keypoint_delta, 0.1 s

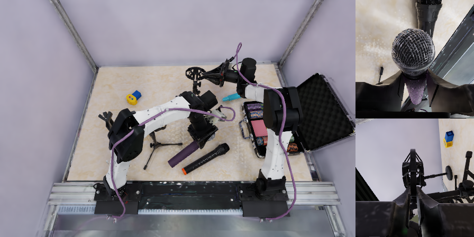R 107 659 598, -94 4 35, -5 97 -24, 10. L 67 758 300, 33 92 -22, 47 -36 -81, 41. Camera 862, -3 87 49, 100 4 0

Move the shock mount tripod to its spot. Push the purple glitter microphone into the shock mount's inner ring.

R471470488500504498501486504 L473456504524493527534487509
